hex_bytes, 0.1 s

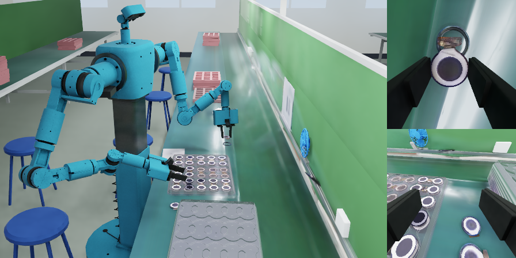R -47 770 1552, 93 34 12, 13 0 -99, 68. L 194 857 2235, 5 98 -20, -98 1 -22, 42. Camera 900, 0 34 94, 100 0 0

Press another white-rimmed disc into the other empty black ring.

8008008008008008000FD82D7E4806800800800777
